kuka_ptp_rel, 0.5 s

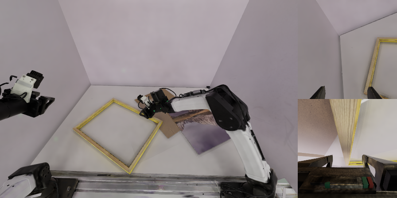R joints 44 134 92 0 -12 -10, 412 43 46, 38 65 -66, -86 51 1, 57. L joints 14 35 48 -39 9 29, 245 432 298, 90 5 -43, -13 -92 -38, 55. Camera -89 6 590, 76 0 -66, 2 -100 1

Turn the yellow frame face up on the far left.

R: PTP_REL {A1 0.12, A2 1.39, A3 0.72, A4 0.62, A5 0.10, A6 0.10}
R: GRIP(56.9)
L: GRIP(54.6)
